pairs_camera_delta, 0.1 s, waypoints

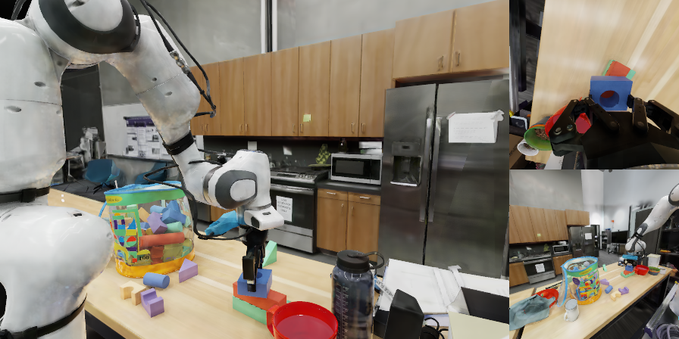R 2 293 743, 2 99 14, 24 -14 96, 70. Camera 490, -3 -99 -14

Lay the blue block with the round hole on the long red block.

position x=+6 y=+2 z=+1 rotation rx=-0.2 ry=+0.5 rz=-0.5 grip=-40
